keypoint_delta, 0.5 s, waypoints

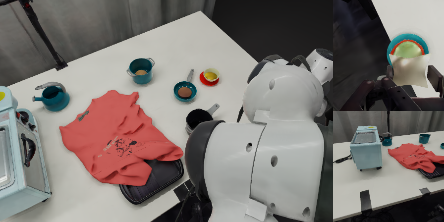R 411 742 369, -6 99 -14, -11 13 99, 56. Camera 871, 0 86 51, 100 0 0

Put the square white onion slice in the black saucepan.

R494494503501502507503500492
